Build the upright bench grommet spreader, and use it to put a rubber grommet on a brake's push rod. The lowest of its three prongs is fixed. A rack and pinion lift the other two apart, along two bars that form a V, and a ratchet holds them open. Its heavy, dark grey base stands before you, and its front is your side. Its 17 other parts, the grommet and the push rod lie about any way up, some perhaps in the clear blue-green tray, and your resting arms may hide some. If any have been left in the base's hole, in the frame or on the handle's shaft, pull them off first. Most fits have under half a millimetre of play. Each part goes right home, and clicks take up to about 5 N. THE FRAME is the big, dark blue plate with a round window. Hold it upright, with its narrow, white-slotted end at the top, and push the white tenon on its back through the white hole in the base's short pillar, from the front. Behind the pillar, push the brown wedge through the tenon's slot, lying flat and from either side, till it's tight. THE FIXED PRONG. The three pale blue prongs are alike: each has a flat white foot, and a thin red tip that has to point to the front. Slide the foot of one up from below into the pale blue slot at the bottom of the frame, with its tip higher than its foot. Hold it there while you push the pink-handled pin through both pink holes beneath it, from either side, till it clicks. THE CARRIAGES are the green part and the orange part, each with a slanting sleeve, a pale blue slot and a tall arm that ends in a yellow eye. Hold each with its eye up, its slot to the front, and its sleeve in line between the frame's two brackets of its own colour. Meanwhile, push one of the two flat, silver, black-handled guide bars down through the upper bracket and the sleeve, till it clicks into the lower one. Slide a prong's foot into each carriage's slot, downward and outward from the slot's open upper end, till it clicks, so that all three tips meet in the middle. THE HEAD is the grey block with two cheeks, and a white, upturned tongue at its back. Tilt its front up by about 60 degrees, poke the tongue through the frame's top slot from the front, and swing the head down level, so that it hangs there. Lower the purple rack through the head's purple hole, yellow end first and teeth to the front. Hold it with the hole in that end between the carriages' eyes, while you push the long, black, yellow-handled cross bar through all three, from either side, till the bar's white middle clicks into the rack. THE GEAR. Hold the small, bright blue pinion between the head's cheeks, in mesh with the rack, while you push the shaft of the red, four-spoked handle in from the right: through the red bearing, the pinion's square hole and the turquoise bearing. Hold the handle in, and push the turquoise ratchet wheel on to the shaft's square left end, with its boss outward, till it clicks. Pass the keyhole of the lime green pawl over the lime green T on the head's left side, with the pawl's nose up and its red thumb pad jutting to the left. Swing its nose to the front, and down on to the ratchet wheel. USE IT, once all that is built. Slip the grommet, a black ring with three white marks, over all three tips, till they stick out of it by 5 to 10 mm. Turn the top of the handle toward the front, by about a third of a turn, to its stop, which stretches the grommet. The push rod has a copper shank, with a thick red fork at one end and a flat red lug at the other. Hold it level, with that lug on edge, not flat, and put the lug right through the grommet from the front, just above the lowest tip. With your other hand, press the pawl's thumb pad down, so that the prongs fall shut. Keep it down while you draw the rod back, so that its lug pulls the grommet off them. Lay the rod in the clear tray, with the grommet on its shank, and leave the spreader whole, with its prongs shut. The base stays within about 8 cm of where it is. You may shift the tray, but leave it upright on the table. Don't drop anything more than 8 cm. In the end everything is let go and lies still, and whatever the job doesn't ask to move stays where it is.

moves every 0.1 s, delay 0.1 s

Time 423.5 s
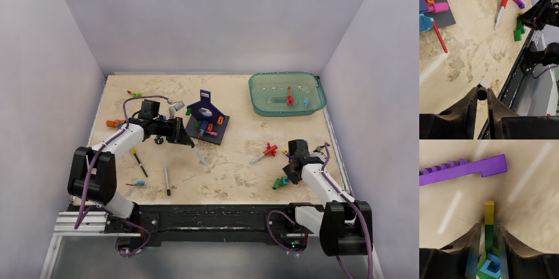C561 R589737337537589528550507414024 L485706360587547512547425453013

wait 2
R498496497
R495490495
R494485493
R494480492
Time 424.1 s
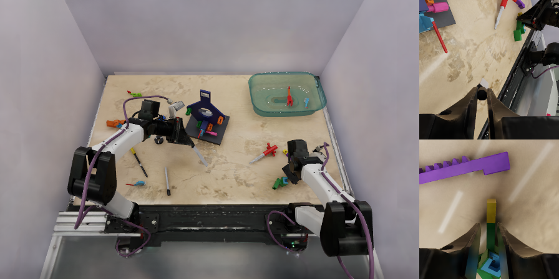C561 R587737337536589529550507414024 L485706360587547512547425453013

R497477495
R498477496
R501481496
R502483495
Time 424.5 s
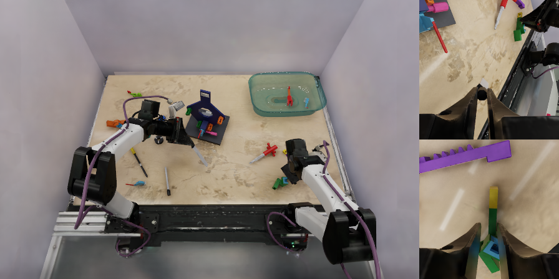C561 R585733336535589529551508414024 L485706360587547512547425453013

R502483496
R502482497499501499500
R502480498
R502480498499501499500
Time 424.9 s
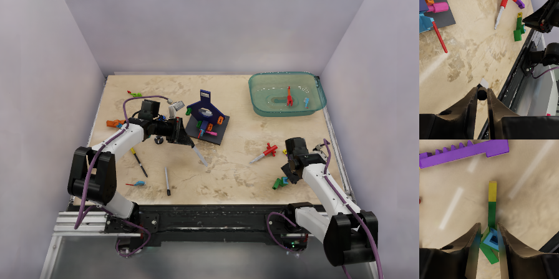C561 R584730335535589528550507414024 L485706360587547512547425453013

R501480498497502501507
R501480499495502502507
R501482502493503505510
R501486503490503508505
